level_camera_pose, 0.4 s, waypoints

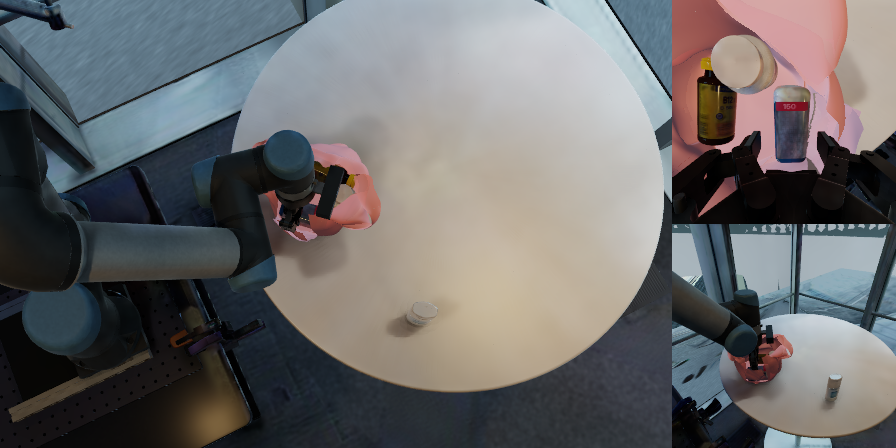R -75 1313 379, 0 100 0, -28 0 -96, 60. Camera 1395, 0 97 25, 100 0 0
R481828345500600500472500404060

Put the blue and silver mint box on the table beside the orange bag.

R481838344500600499472500404060
